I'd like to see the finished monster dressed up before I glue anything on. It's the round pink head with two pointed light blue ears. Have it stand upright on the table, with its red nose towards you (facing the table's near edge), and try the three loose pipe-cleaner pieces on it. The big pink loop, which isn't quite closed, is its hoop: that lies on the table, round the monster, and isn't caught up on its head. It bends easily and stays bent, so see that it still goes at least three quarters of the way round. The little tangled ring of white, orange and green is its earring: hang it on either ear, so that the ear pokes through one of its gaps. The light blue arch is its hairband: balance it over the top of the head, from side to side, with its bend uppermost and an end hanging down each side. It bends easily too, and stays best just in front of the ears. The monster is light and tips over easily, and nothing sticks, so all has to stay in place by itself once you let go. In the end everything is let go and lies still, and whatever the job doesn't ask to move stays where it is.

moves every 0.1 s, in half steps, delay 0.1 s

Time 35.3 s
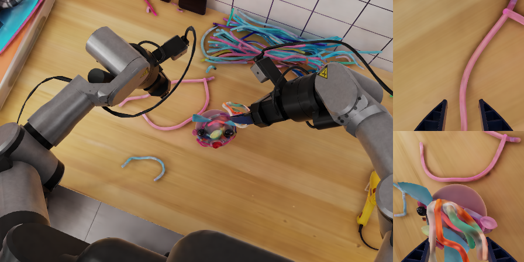C576 R521754320440580508570547553049e572666259 L475774350523595520564500423029e419700285

R496510500
R497510499
R500508500
R500504500
hold
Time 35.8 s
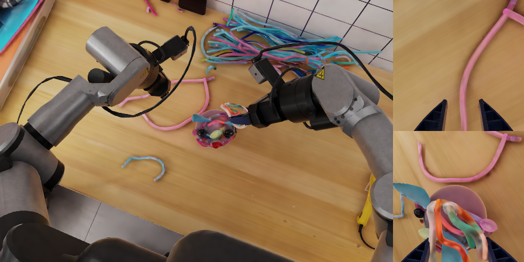C576 R520755321440580508570547553049e571667259 L475774350523595520564500423029e419700285

hold
hold
R499502498500500500515
R499502498500500500515
R499500498500500500513
hold
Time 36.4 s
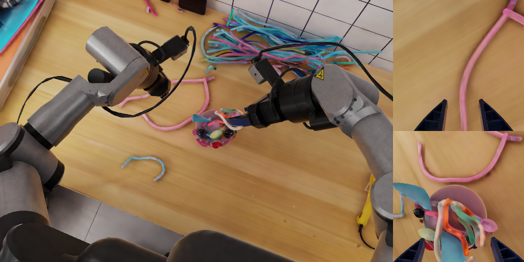C576 R520755320440580508570547554062e571667259 L475774350523595520564500423029e419700285

hold
hold
hold
R504488500
R508478499
R511470500
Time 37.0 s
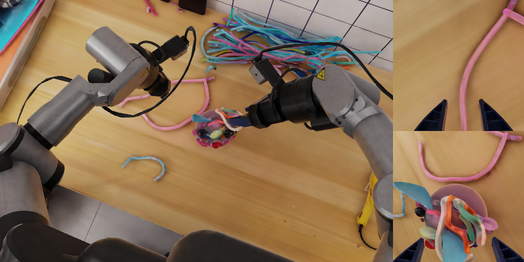C576 R521753320440580508570547553062e573665258 L475774350523595520564500423029e419700285

R508470499
R508476499
R507476497
R507474497
R510470498
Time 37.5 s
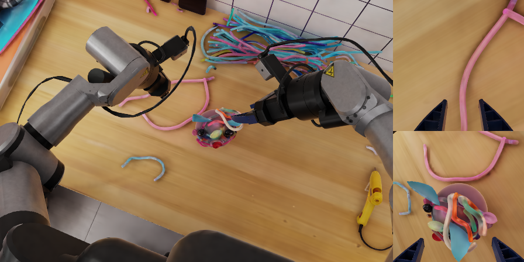C576 R523746320440580509570547553062e576660257 L475774350523595520564500423029e419700285

R510470498
R508476499
R502486499
R500496500
hold
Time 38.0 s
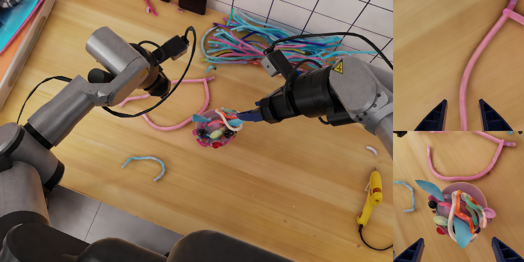C576 R525743320440580509570547553062e580658255 L475774350523595520564500423029e419700285

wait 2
R534494504499508503500e517502489
R616488509499528503500e559504459
R689486508500544500500e590504429
R669490496501538497500e576502433
R577496493500518500500e536500466
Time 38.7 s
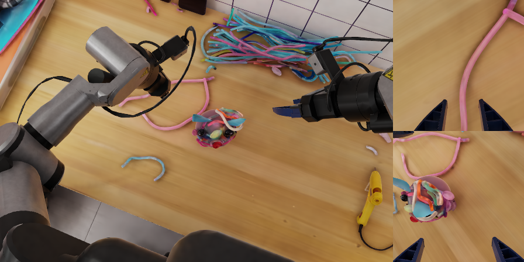C576 R554740321444580522581546536062e589658249 L475774350523595520564500423029e419700285

R510498498
R496500500
hold
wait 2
L514490498500506500500e502494506
L549460493504524499500e506478521
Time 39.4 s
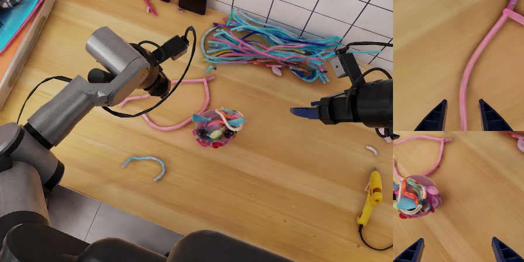C576 R555740320444580523581547535062e592658245 L476773350523595519563500423029e419698287

L587424480506544498500e510454541
L604400458506560500500e513434553
L593398432505570507500e514418557
L566408413502572514500e515408552
L532426407499566518500e512408545
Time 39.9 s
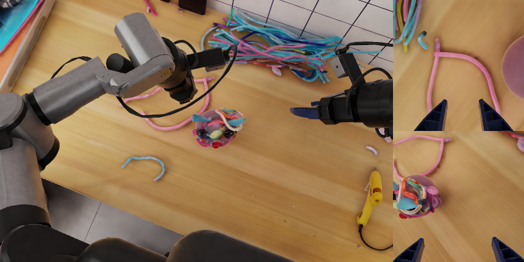C576 R555740320444580523581547535062e592658245 L497752335528596507516502401029e421684296

L502444415497554520500e506416532
L482462434497540519500e502432521
L484476459498526512500e500458511
L490490485500510504500e500482504
L499498496
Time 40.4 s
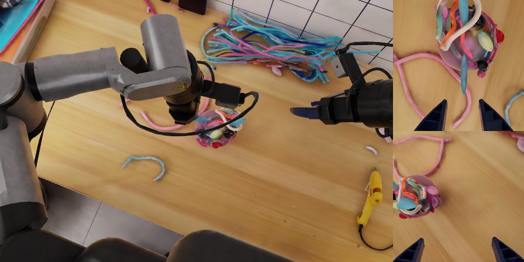C576 R555740320444580523581547535062e592658245 L496743321517599497485500401029e422670302

hold
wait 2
L504510499
L504524499
L504532499
L503532497e509490505
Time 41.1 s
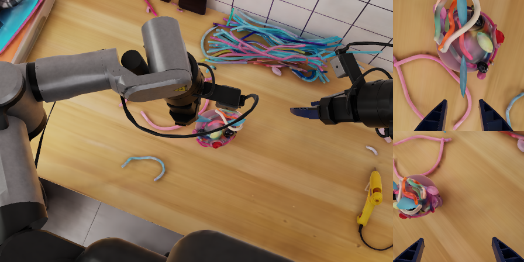C576 R555740320444580523581547535062e592658245 L496746321517598497485500401029e423670302

L504528499e509484507
L499522503
L501518502
L502518499
L502518499
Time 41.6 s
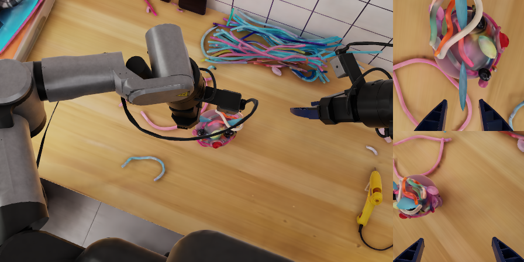C576 R555740320444580523581547535062e592658245 L497751321517598497485500401029e424669303

L502518499e508496503
L503516497e508494503
L502512499
L501512502
L502512499
